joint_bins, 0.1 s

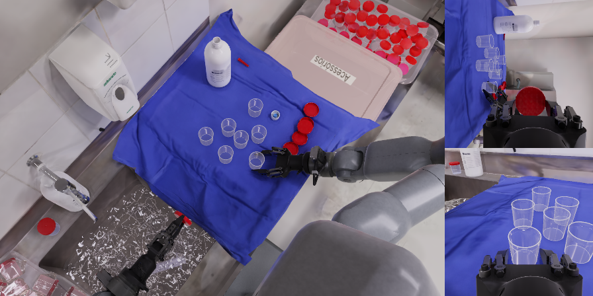R joints 21 -26 -114 116 52 24 -4, 297 -356 297, 78 37 -51, 42 -91 0, 56. L joints -40 -42 112 -111 -148 18 41, 334 -46 498, 0 -100 -9, -1 -9 100, 52. Camera 148 26 1498, 21 -28 -94, -80 -60 0

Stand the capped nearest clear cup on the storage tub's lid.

128 128 128 128 128 128 128 145 128 128 128 128 128 128 128 30
